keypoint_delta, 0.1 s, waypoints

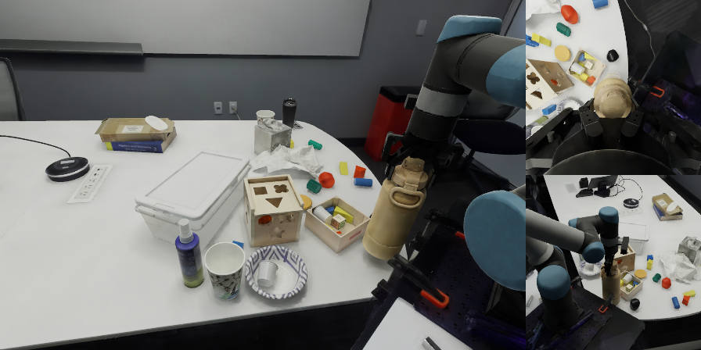R 329 322 486, 0 100 0, 94 0 -34, 69. Camera 590, 2 56 83, 100 -4 0

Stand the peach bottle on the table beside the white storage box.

R500485501538500485462500511
